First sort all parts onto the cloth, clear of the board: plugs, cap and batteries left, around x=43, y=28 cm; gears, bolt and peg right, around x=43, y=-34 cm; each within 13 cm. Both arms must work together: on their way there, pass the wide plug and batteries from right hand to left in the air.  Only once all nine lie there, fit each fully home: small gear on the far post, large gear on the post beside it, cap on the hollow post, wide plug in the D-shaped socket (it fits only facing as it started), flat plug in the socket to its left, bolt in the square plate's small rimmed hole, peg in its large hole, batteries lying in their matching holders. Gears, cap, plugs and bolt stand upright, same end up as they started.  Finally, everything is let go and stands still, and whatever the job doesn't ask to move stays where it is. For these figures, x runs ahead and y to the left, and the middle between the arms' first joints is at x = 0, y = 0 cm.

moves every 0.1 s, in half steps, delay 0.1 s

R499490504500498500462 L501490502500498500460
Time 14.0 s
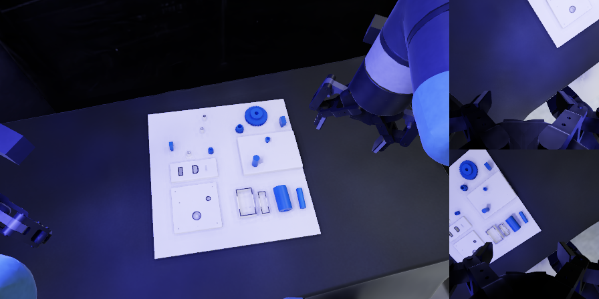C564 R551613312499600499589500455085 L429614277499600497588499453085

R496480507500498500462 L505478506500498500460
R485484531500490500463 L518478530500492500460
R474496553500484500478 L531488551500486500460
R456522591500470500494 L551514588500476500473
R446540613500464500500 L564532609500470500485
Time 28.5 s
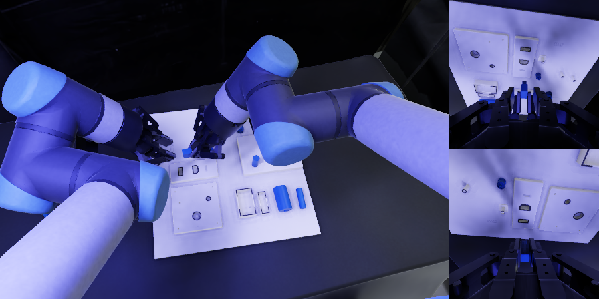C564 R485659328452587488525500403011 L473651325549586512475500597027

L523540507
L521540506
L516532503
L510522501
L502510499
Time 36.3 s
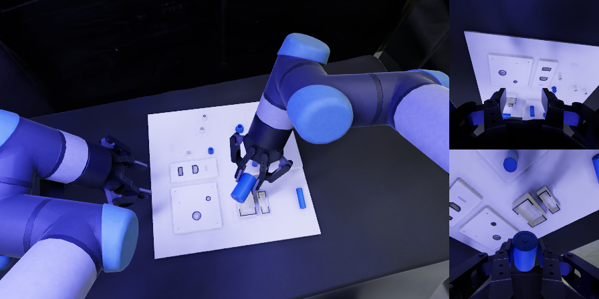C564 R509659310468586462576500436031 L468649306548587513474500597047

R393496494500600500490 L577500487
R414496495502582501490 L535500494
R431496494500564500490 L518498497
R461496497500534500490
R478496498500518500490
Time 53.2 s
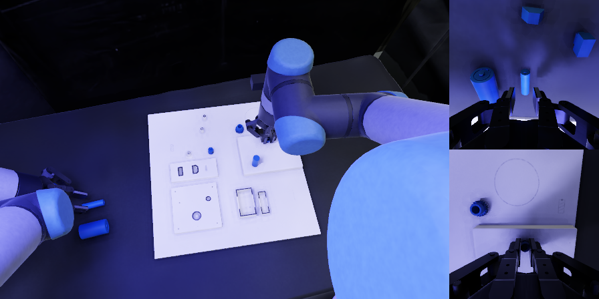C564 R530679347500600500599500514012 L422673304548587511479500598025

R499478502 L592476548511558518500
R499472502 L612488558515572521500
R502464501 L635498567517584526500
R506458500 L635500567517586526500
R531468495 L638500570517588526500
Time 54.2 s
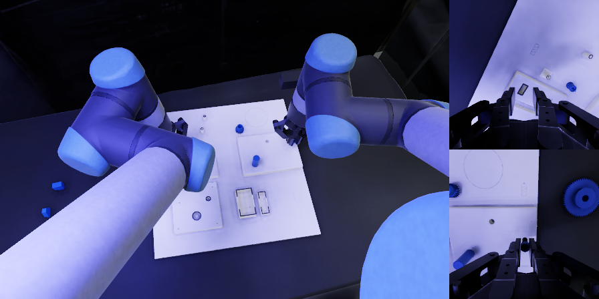C564 R548672341500600500599500514012 L475671331515599494583491555025

R618520468 L603514553513566520500
R595532474 L582526541510552515500
R554526487 L544526521505530510500
R529516492 L526514512503516505500
R506504500 L505504504
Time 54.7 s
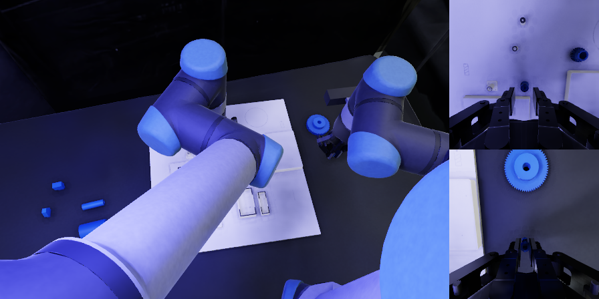C564 R570677335500600500599500514012 L494675340500600499599500514025

R504502499 L503502503
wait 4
R500506500 L499506498
R499514502 L497514495
R499518502498500499490 L497530495
R499518502 L499542498
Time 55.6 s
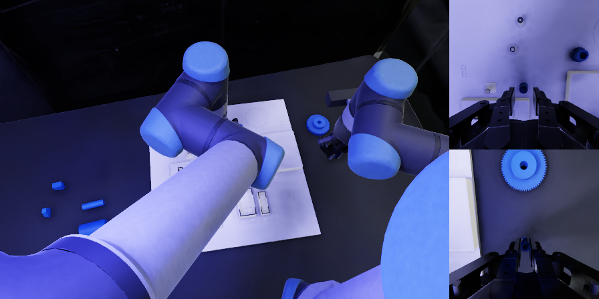C564 R570679335500600500599500514012 L494676340500600500599500514025

R498510499 L499538498
R500504500 L499530498
R498500499498500499514 L499514498
R500500500500500500512 L499508498
R500498500500500500512 L499502498
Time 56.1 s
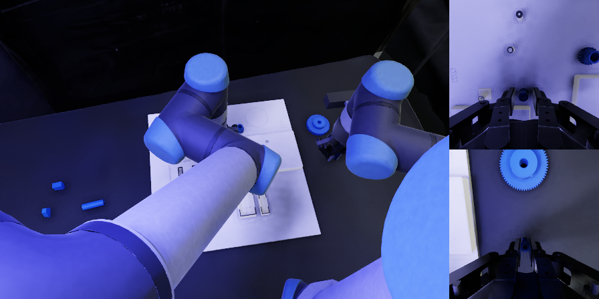C564 R570680335500600499599500514016 L494682340500600500599500514025

L499502498
R500486500 L499502498500500500475
R499476502 L499500498500500500475
R493454504 L501500498500500500478
R485442508 L501498498500500500487
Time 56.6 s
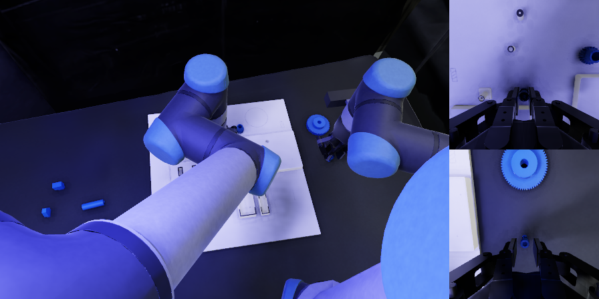C564 R570678335499600499599501514024 L494683340500600499599500514013

R454452520501500498507 L498488499500500500487
R428470531501500498507 L498476499500500500487
R389490544500500500507 L481452488
R372494552 L463434479
R356500556 L425440459
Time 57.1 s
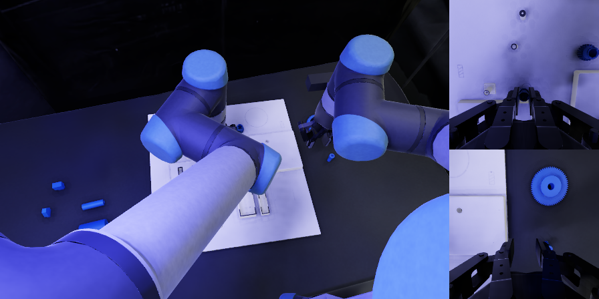C564 R552671342500600499599500514031 L491676338499600499599501513013

R356500556 L401458446
R356502556 L377482430
R358502556 L369488428
R378508545502500501500 L364496424
R399514537 L364496424
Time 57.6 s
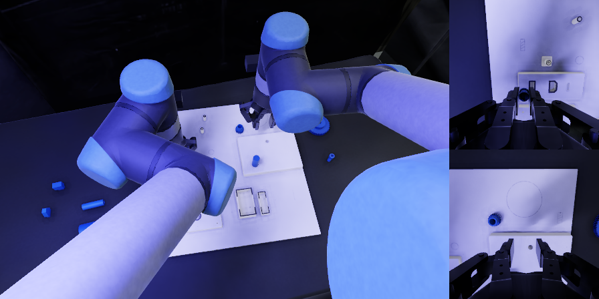C564 R521671354500600499599500514031 L465671323500600499599501513013

R441516522 L364496424
R464514515 L364496424
R490508505 L364496424
R493504502 L366498425
L364502424
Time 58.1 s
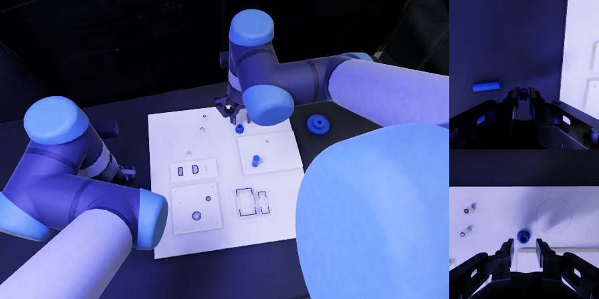C564 R513673357500600500599500514031 L435671306500600499599500513013

L364506424
L372526427
L379544431
L408550446
L428544460
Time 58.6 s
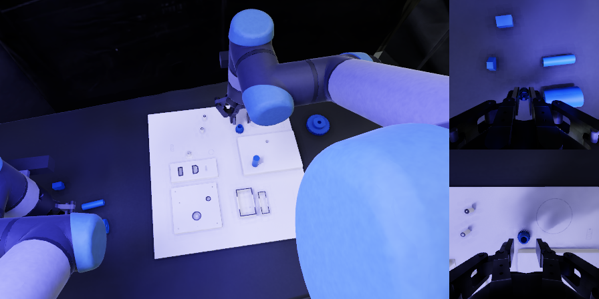C564 R513673357500600500599500514031 L407678290500600499599500513013

L466524482
L482512491
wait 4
R499508498 L500506500
R497514495 L499514502
R499530496 L499518502
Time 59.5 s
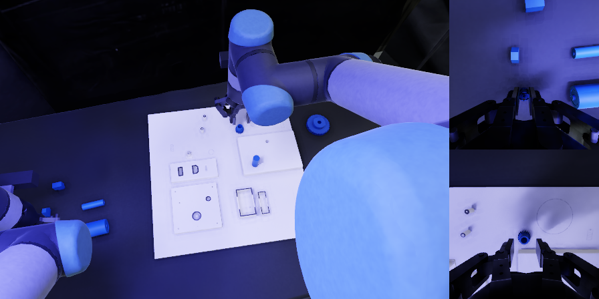C564 R512674357500600500599500514031 L403682287500600500599500513013

R501540496 L500518500
R501536496 L500510500
R501526496 L500504500
R501512496 L500500500500500500514
R501508496 L500500500500500500512
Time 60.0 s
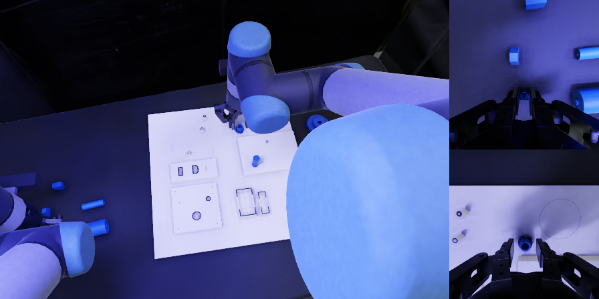C564 R512680357500600500599500514031 L403684287500600499599500513013

R501502496 L500498500500500500512
R501502496
R501502496500500500469 L500488500
R501500498500500500469 L499476502
R501498498500500500470 L499462502
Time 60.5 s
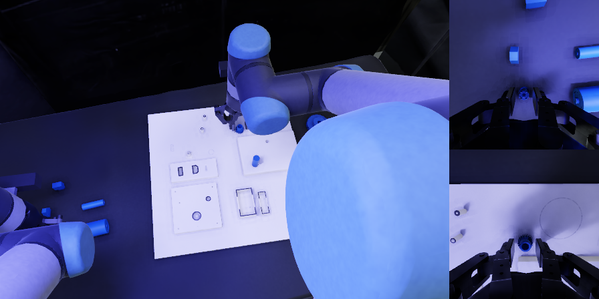C564 R512680357500600500599500514015 L403682287500600499599500513025

R500498500500500500485 L499454502
R502486501500500500486 L499466502
R501474502502500501486 L499482502
R523458499 L499496502
R543448496
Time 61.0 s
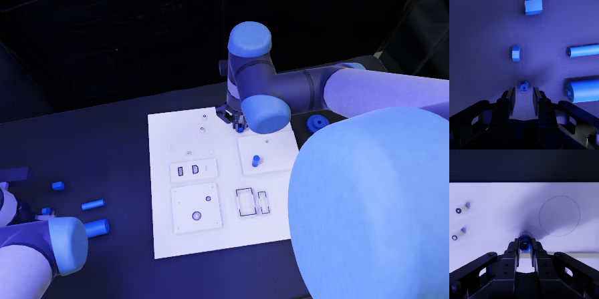C564 R513677356500600500599500514014 L403677287500600499599500513025

R586458486
R612476481
R641492475
R649494475
R654498473
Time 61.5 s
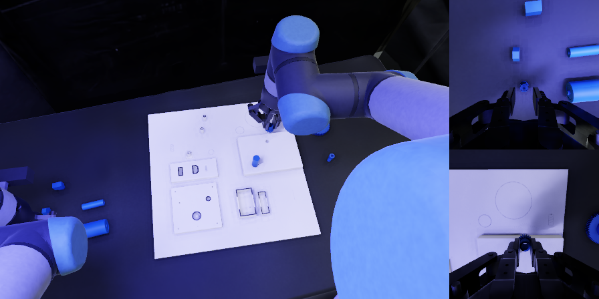C564 R534672353499600500599501514014 L403676287500600499599500513025

R654502474
R634518477
R616532480
R575532487
R548524491
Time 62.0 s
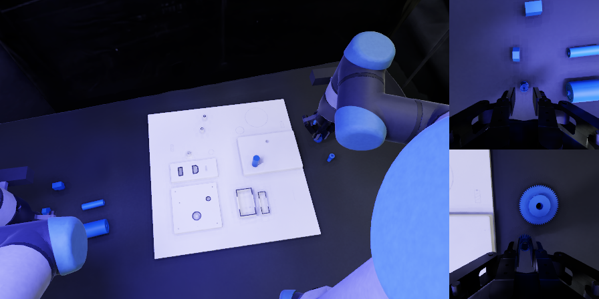C564 R566677347499600501599501514014 L403676287500600499599500513025

R518512497
R509506498
R501502498
hold
R500508500
R499514502
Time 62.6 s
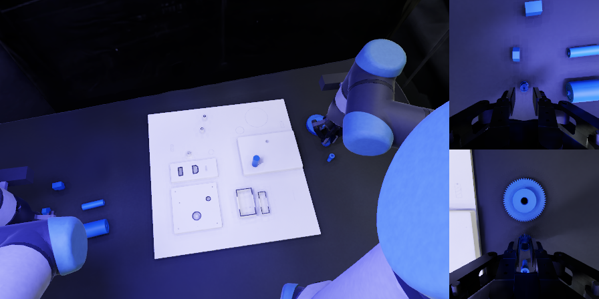C564 R568678346499600501599501514014 L403676287500600499599500513025

R500518500
R500518500
R501512498
R500506500
R499502498498500499514
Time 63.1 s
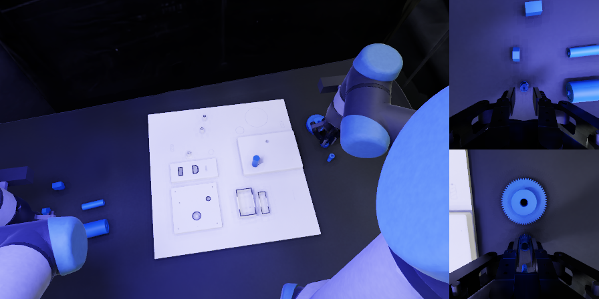C564 R568681347499600501599501514014 L403676287500600499599500513025

R500500500498500499512
R500500500498500499512
R502498501500500500505
R500488500
R500476500
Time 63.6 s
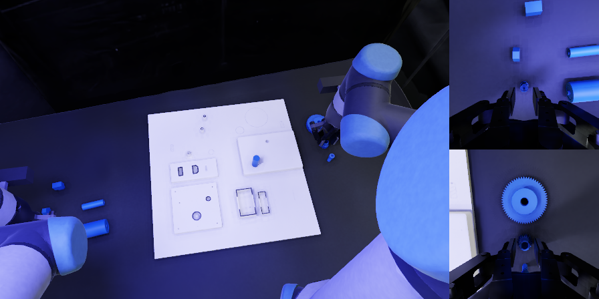C564 R568681346499600500599501514026 L403676287500600499599500513025

R487448496
R473426492
R437422481502500499505
R410432473502500499505
R376460461502500501505
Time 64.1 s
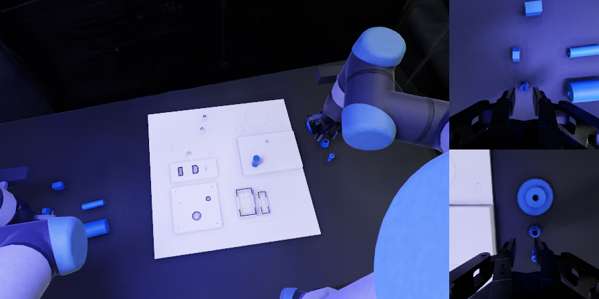C564 R559668343500600500599500514031 L403676287500600499599500513025

R361478455
R353494453
R357494454
R385502460
R407508468
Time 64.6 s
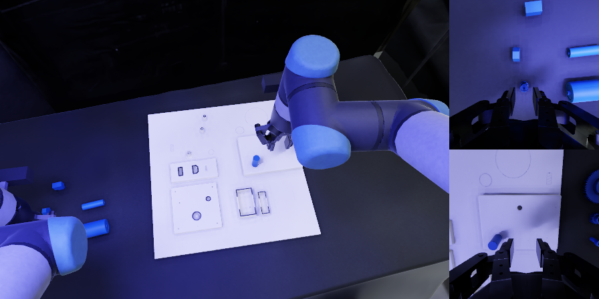C564 R528666333499600500599501514031 L403676287500600499599500513025

R449510483
R472510490
R494504498
R497502497
hold
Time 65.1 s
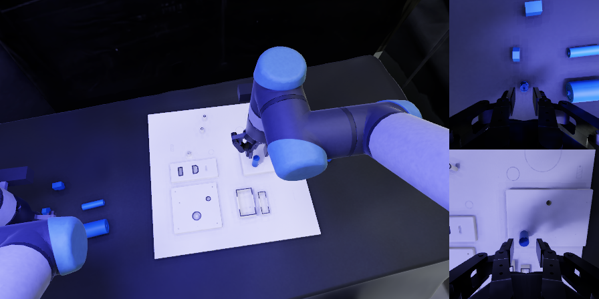C564 R522668331499600501599501514031 L403676287500600499599500513025

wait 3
R499508498
R499514496
R499530498
R501540498
R500546500
R501544498
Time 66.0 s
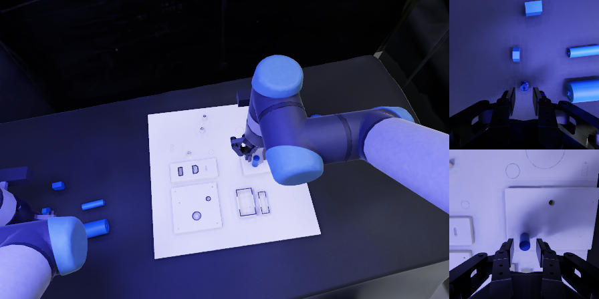C564 R521673331499600501599501514031 L403676287500600499599500513025

R501530498
R501518498
R501506498
R501504498
hold
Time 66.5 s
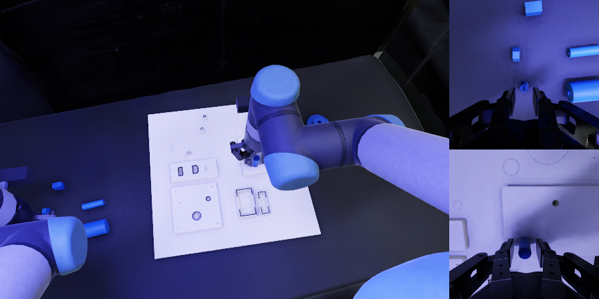C564 R521677331499600501599501514031 L403676287500600499599500513025

hold
R500502500498500499469
R500500500498500499469
R500500500500500500470
R500498500501500498485
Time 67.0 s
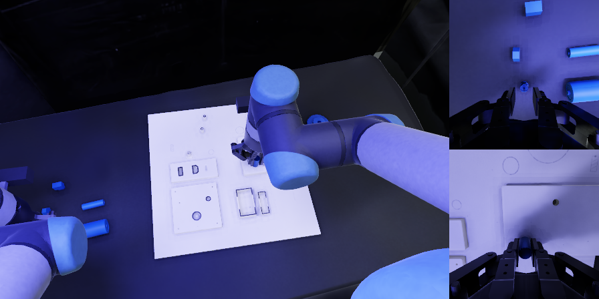C564 R521678331499600500599501514015 L403676287500600499599500513025

R500494500500500500485
R500488500500500500485
R500480500
R499472502
R502464501
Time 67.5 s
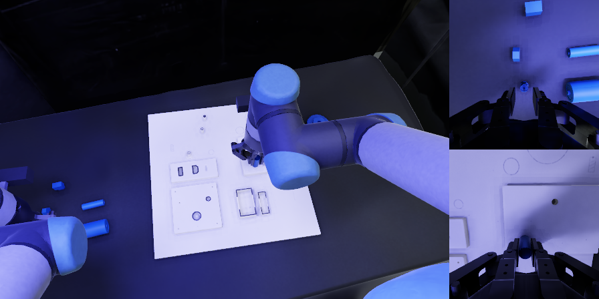C564 R521675330500600500599500514015 L403676287500600499599500513025

R506458502
R532468499
R555480497
R598492492
R623492486
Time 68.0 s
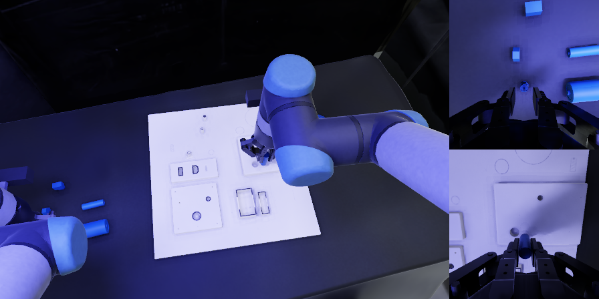C564 R530670329500600500599500514015 L403676287500600499599500513025

R647494483
R649496482
R645508482
R637520482
R602530486
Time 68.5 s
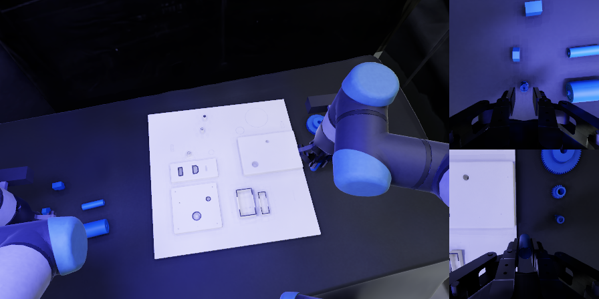C564 R559671326499600500599500514015 L403676287500600499599500513025

R574532490
R534522498
R517510499
hold
hold
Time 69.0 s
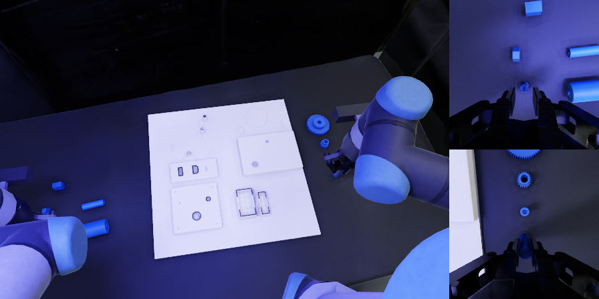C564 R572676324499600500599501514015 L403676287500600499599500513025

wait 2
R500506500
R498512499
R498516499498500499490
R500516500
R500510500
R500506500
R500500500498500499514
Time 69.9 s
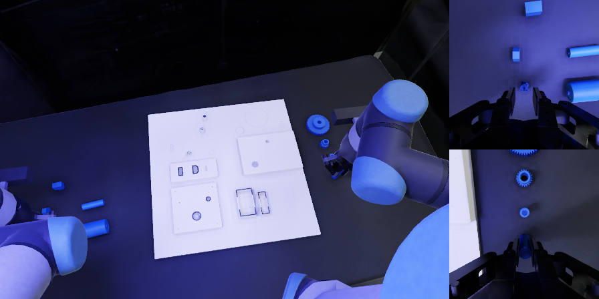C564 R572679324500600500599500514015 L403676287500600499599500513025

R500500500498500499512
R500500500500500500512
R499500502500500500505
R500488500
R500476500
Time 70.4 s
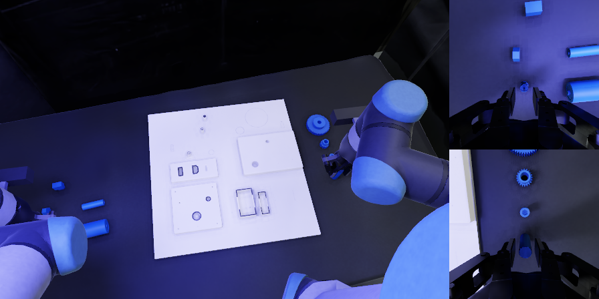C564 R572678324500600499599501514027 L403676287500600499599500513025

R500456500
R501444504
R498452527
R495472546
R488496582
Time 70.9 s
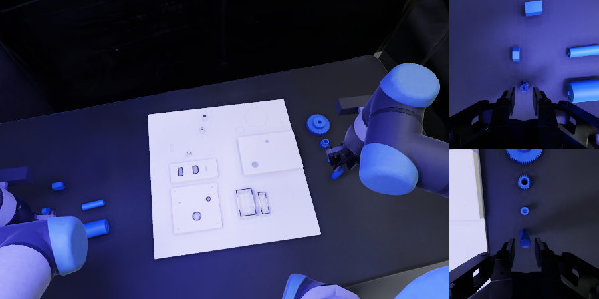C564 R571670327500600499599501514027 L403676287500600499599500513025

R484508604
R486524602502500499500
R488534582
R495526544
R497512524
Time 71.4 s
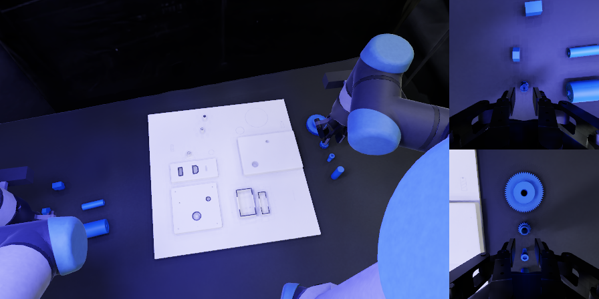C564 R568675346500600500599500514027 L403676287500600499599500513025

R500500506
hold
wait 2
R499506502 L501508498
R498514499 L501516498
R498530499 L501532498
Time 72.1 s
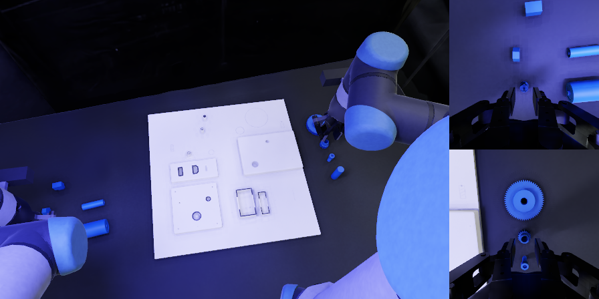C564 R568676347500600500599500514027 L403677287500600500599500513025

R499540498 L500542500
R499534498 L501540498
R499522496 L501528498
R499510496 L501514496
R499508496 L501508498
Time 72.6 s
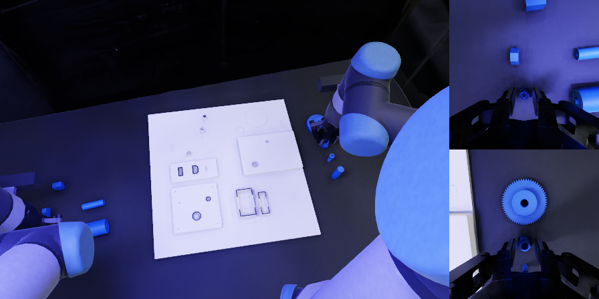C564 R568681347500600500599500514027 L403683287500600500599500513025

R499504496 L501504498
R499502496 L501504498
hold
hold
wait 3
R500500500502500501473
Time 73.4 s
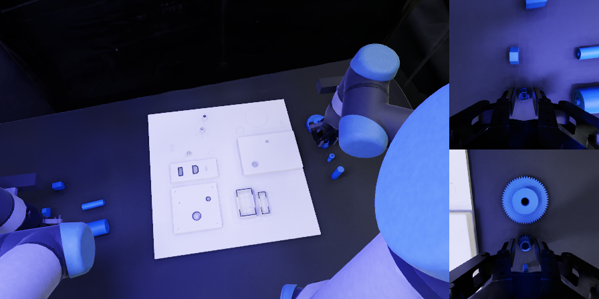C564 R568682346500600500599500514027 L403684287500600500599500513025

R500498500502500501473
R502498501502500501474
R502498501500500500486
R499488502500500500486
R498476501499500502486
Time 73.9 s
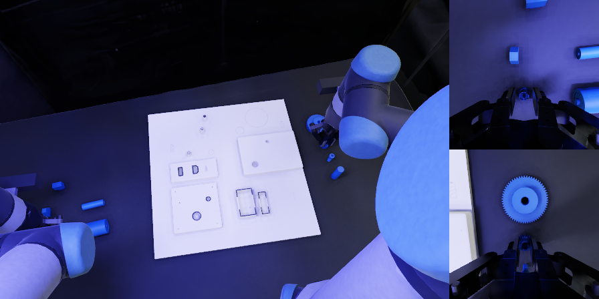C564 R568682346500600500599500514014 L403684287500600499599500513025

R477452508499500504490
R459436513500500506490
R415440525499500510490
R388456532499500516490
R360480538498500520490
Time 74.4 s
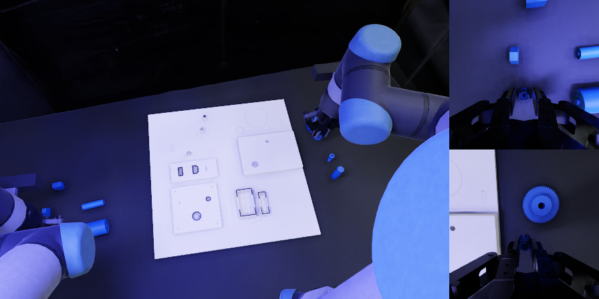C564 R556671349494600499599506514014 L403684287500600499599500513025

R353492538498500520490
R347502538496500520490
R346500540496500520490
R346502540496500522490
R346502540498500522490
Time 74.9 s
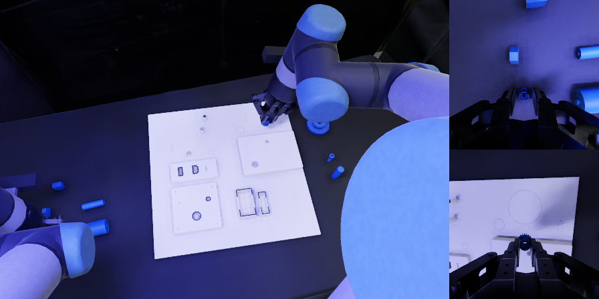C564 R522669358478598497597522513014 L403684287500600499599500513025

R352506536498500520490
R358508535497500518490
R388522527498498514490
R414532523499498512490
R455528512498500506490
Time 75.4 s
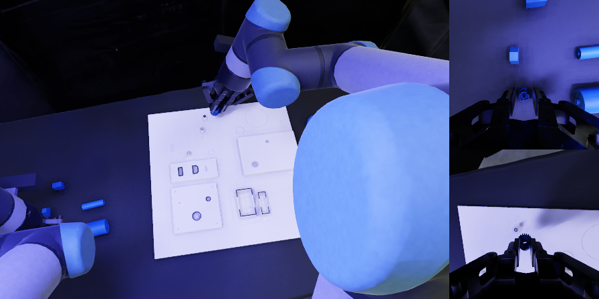C564 R496671364466594495593534513014 L403684287500600499599500513025

R475514507
R495504503
R498504501
R498504501
R498504501
R499504502
hold
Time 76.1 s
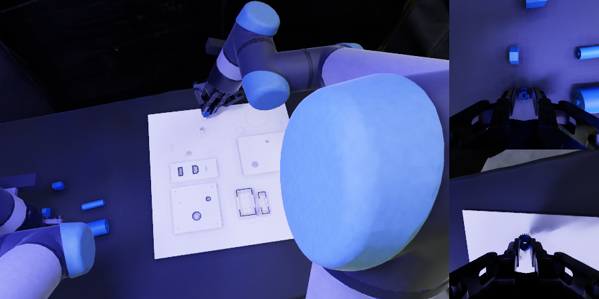C564 R491674365465593494593536513014 L403684287500600499599500513025

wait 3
R500504500
R500506500
R501510498
R501512496
R501510496
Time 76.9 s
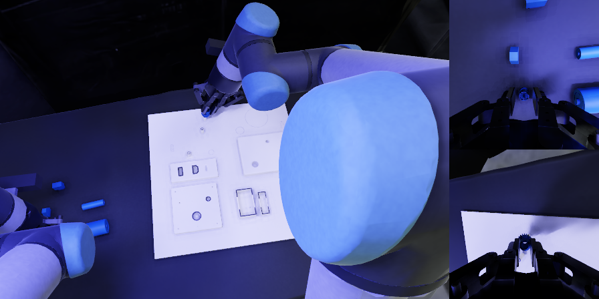C564 R491675366465593495592536513014 L403684287500600499599500513025

R499506498
R497504497
R497504497
R497504497
R495504496501500498490
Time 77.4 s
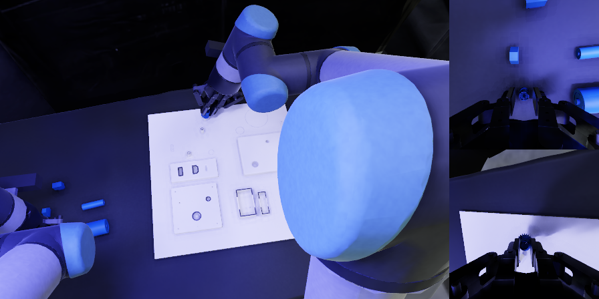C564 R491676366465593495592536513014 L403684287500600499599500513025

R493504496503500484490
R493504496505500470490
R493504496505500462490
R493506496504500464490
R492506498504500466490
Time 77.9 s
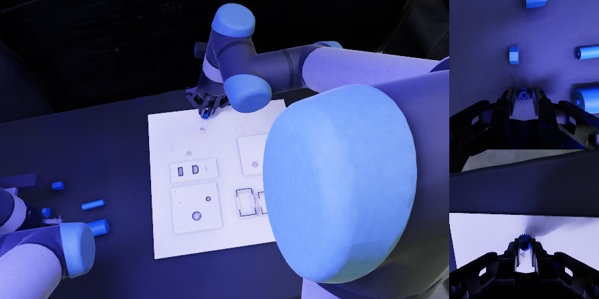C564 R490677365481598497597519513014 L403684287500600499599500513025

R494506498504500466490
R496506499503500476490
R498508499502500486490
R500510500
R500512500
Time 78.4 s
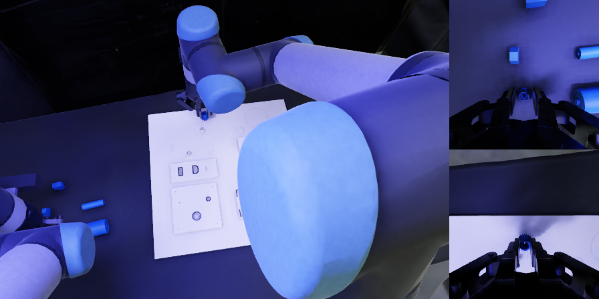C564 R489678365500600500599500514014 L403684287500600499599500513025

R500512500
R500510500
R502506501
hold
hold
